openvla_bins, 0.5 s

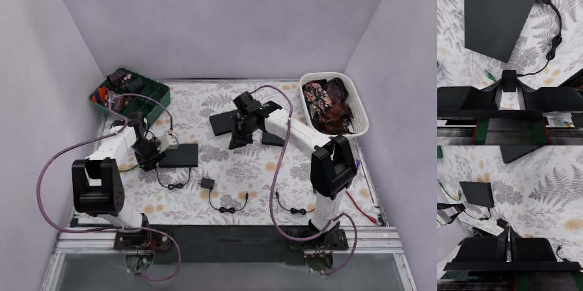R 48 0 964, -40 27 88, 91 20 35, 0. L -264 71 998, 24 43 87, 41 77 -49, 32. Camera 950, -2 -52 -85

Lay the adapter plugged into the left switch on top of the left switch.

128 128 128 128 128 128 0 167 99 144 129 151 165 1
